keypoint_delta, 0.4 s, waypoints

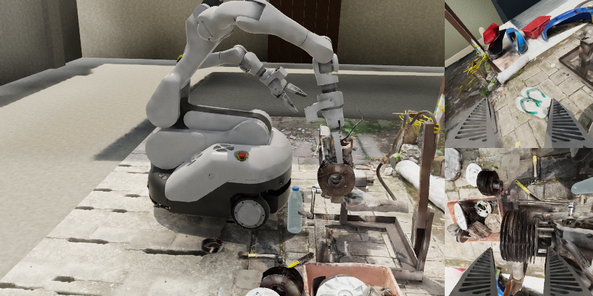R 419 606 1558, 18 96 -24, 18 20 96, 103. L 393 591 2282, 79 61 -13, -45 41 -79, 119. Base. Camera 1056, 0 34 94, 100 0 0

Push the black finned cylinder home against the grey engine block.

R498498499501502500503499509 L500500500498502496502498504 B500500500
